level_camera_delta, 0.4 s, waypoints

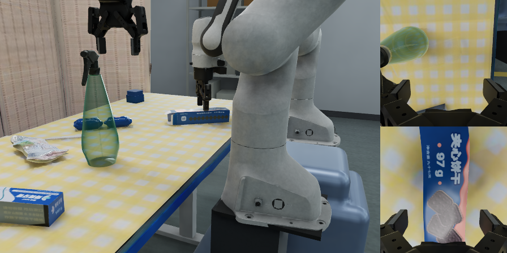R 51 292 1260, 0 100 0, 22 0 -98, 85. L -165 50 774, 0 100 0, 91 0 -41, 85. Camera 355, 0 28 96, 100 0 0

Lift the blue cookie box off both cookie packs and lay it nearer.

R501413499500500500499
